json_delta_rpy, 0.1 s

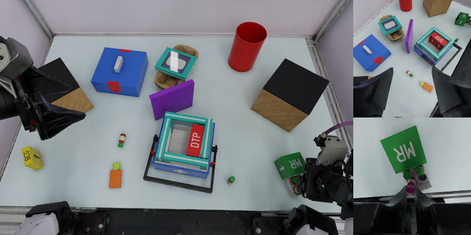R 115 -344 75, 46 -4 -89, -9 -100 0, 15. L 225 220 334, 54 -76 -37, -81 -58 0, 76. Camera 0 -2 707, 45 2 -89, 2 -100 -1

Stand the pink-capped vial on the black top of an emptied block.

{"right": {"position": {"x": 0.6, "y": -0.4, "z": 14.7}, "rotation": {"roll": -0.1, "pitch": 0.2, "yaw": -0.1}, "grip": 0.00}, "left": {"grip": 0.87}}
